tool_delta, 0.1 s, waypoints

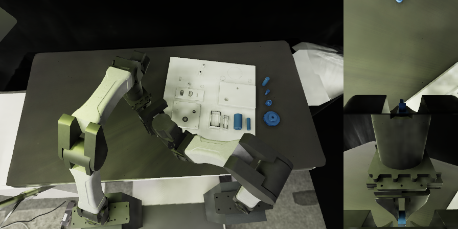R -100 795 335, -58 34 74, 79 0 62, 29. L -113 789 351, -4 100 6, 78 0 62, 10. Camera 877, -1 92 40, 100 1 0

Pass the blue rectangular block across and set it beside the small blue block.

R493499481500500501499 L518498497500499501490
